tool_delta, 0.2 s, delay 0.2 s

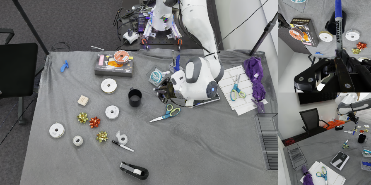R 106 1089 552, -55 75 36, -25 26 -93, 11. Camera 1381, 1 90 45, 100 -1 0

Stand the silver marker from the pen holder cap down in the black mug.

R454502574501453521489
